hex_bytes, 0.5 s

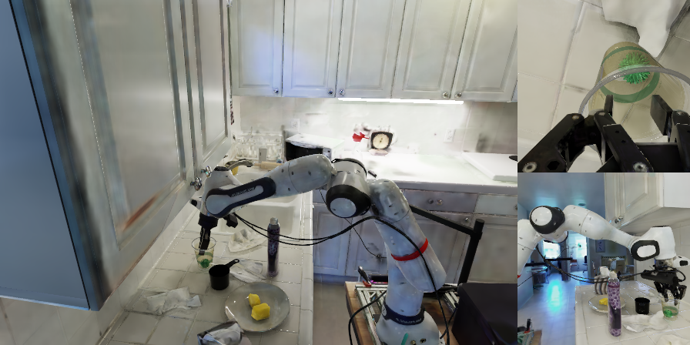R -224 738 1057, -25 97 -4, 16 0 -99, 37. Camera 820, 0 37 93, 100 0 0

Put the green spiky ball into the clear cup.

7CA7F67238126C380C8F7
